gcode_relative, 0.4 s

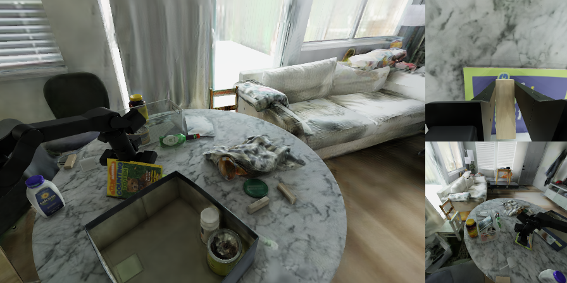R 534 43 31, 19 1 -98, 44 -89 8, 21. Camera 223 -507 562, 68 46 -57, 57 -82 1

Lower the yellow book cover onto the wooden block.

G91 G1 X-1.5 Y-6.7 Z3.1 A1.5 B-0.6 C-9.8 S13.5
